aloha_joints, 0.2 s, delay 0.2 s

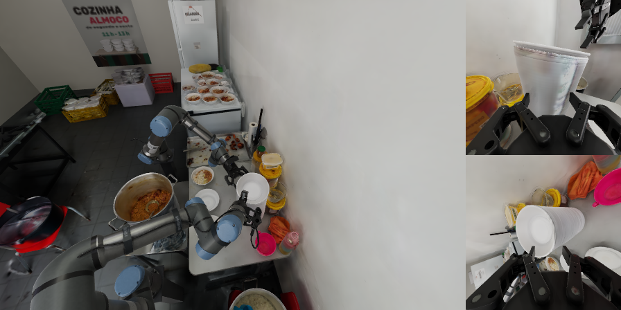R joints -69 -89 -106 -36 119 61, 554 -265 370, 34 65 -68, -36 -58 -73, 62. L joints -114 -125 -95 17 53 13, 589 -111 262, 43 -85 -32, -89 -45 1, 87. Camera 430 -664 1149, 11 67 -73, 99 -17 0
[-1.993, -2.182, -1.665, 0.304, 0.933, 0.230, 1.00, -1.207, -1.550, -1.857, -0.624, 2.072, 1.067, 0.71]

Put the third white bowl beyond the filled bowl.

[-1.993, -2.182, -1.665, 0.304, 0.933, 0.230, 0.99, -1.247, -1.582, -1.813, -0.648, 2.101, 1.035, 0.71]
